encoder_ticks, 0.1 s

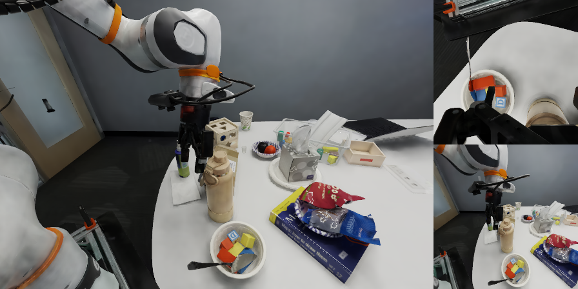R joints -7 -20 9 -145 -6 104 15, 316 -22 278, -37 -14 -92, 18 96 -22, 87. Camera 122 -329 563, 58 62 -52, 71 -70 -5
1963,1816,2152,399,1983,3232,2224,87

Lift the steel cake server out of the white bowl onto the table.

1857,1878,2069,366,1902,3245,2131,87
